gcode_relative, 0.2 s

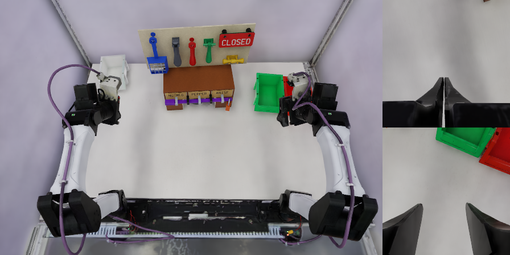R 306 -307 198, 68 22 -70, 30 -96 -1, 58. L 312 308 201, 68 -18 -71, -25 -97 0, 0. Camera -166 14 957, 49 3 -87, 1 -100 -3

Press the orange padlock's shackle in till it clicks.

T1 G91 G1 X0.5 Y-0.5 Z2.3 A0.0 B-0.3 C-0.1 S58.1
